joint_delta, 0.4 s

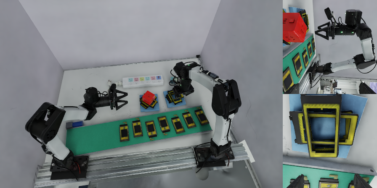R joints 20 114 91 -68 0 3, 349 -270 105, -2 0 -100, 29 -96 0, 68. L joints -30 100 40 51 51 -83, 298 77 195, 14 -98 -10, 2 -10 99, 83. Camera -180 -6 967, 55 -1 -84, -6 -100 -3

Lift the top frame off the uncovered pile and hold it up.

R500500500500500500499 L480539528587522431499
